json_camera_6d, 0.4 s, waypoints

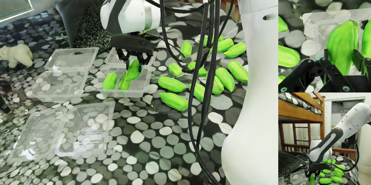R -19 -95 1005, -3 72 69, -97 -20 16, 46. Camera 724, -10 -74 -67
{"arm": {"position": [-0.019, -0.095, 1.005], "rotation": [-0.256, 0.661, -0.705, -0.966, -0.200, 0.163], "gripper": 0.046}}

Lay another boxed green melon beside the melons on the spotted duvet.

{"arm": {"position": [0.122, -0.130, 1.003], "rotation": [-0.097, 0.707, -0.701, -0.995, -0.067, 0.071], "gripper": 0.005}}
